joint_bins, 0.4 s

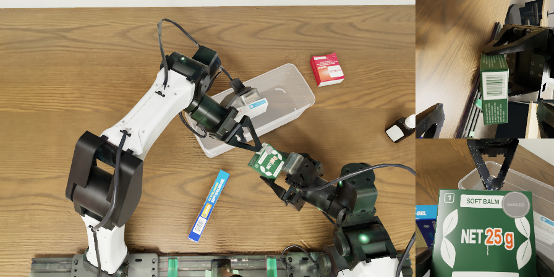R joints 9 32 14 -11 -39 -30, 211 -112 162, 58 72 -38, 81 -57 15, 62. L joints -29 115 94 -74 62 17, 254 -54 194, -45 -76 -47, -40 -29 87, 70. Camera 25 34 900, 32 0 -95, -1 -100 0

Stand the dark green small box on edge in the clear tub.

128 128 128 128 128 128 157 118 122 112 157 128 105 190
